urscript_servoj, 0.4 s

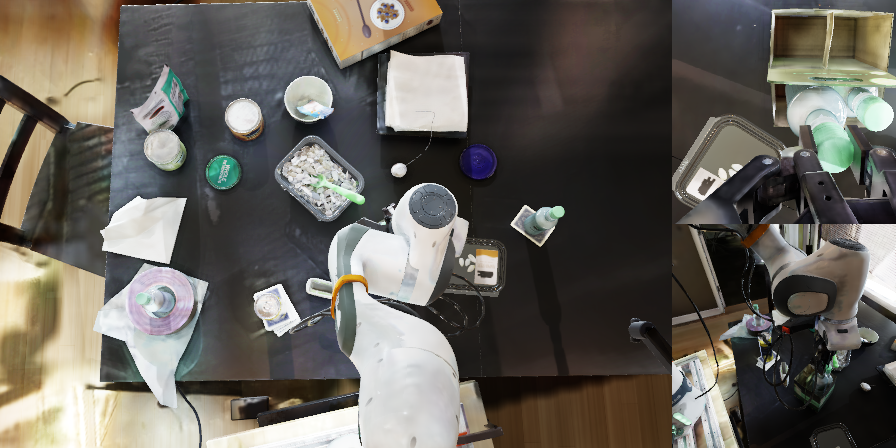R joints -15 0 -9 -143 2 143 48, 429 -186 213, 1 2 -100, 95 32 1, 26. Camera 283 -24 1352, 18 -4 -98, -20 -98 0
servoj([-0.2682, 0.0029, -0.1484, -2.4890, 0.0315, 2.4962, 0.8291])
rq_move(180)

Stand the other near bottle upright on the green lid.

servoj([-0.2732, -0.2132, -0.1330, -2.4007, -0.0338, 2.1914, 0.8942])
rq_move(255)
